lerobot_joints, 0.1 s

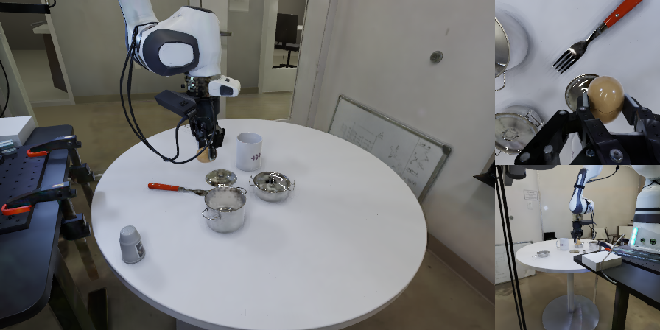R joints 3 35 0 -131 -6 167 -9, 516 34 94, 2 -1 -100, -31 95 -2, 44. Camera 333 -599 458, 37 77 -52, 91 -41 6
{"j1.pos": 2.7, "j2.pos": 34.8, "j3.pos": 0.0, "j4.pos": -131.1, "j5.pos": -6.2, "j6.pos": 167.0, "j7.pos": -9.3, "grip.pos": 50}

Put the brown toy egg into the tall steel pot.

{"j1.pos": -1.3, "j2.pos": 30.7, "j3.pos": 0.0, "j4.pos": -133.7, "j5.pos": -2.4, "j6.pos": 164.4, "j7.pos": -7.5, "grip.pos": 4}
